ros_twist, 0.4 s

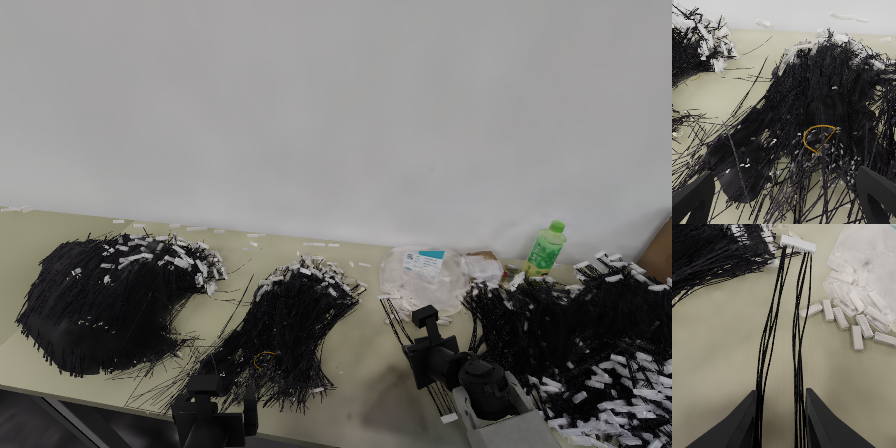R 551 -99 96, 73 32 -61, 41 -91 1, 29. L 451 259 124, 95 2 -32, 2 -100 -2, 87. Base. Camera 153 59 729, 79 0 -61, 1 -100 0

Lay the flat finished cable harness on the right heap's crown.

right_twist: {linear: {x: 0.034, y: -0.194, z: 0.070}, angular: {x: 0.05, y: -0.03, z: -0.33}}
right_gripper: {position: 0.000}
left_twist: {linear: {x: 0.000, y: 0.000, z: 0.000}, angular: {x: 0.00, y: 0.00, z: 0.00}}
left_gripper: {position: 0.087}
cmd_vel: {linear: {x: 0.000, y: 0.000}, angular: {z: 0.000}}
